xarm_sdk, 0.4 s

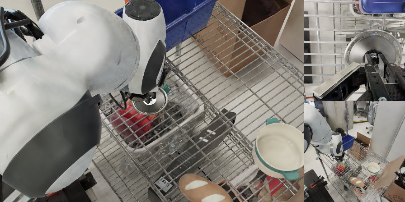R 604 249 16, 6 4 -100, 99 12 7, 17. Camera 301 -232 892, 29 45 -85, 84 -54 0
arm.set_servo_cartesian([604.0, 249.3, 15.6, 176.2, -1.8, 97.3])
arm.set_gripper_position(160)

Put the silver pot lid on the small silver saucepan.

arm.set_servo_cartesian([601.9, 248.4, 41.2, 176.2, -1.8, 97.3])
arm.set_gripper_position(2)
